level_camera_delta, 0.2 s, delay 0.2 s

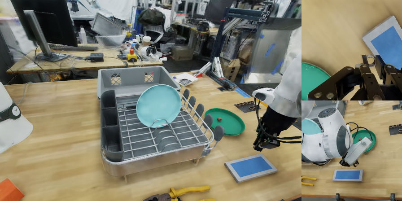R 414 423 337, 1 100 -2, -37 -2 -93, 18. Camera 480, 3 58 81, 100 -5 0

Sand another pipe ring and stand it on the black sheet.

R511506464502496501482
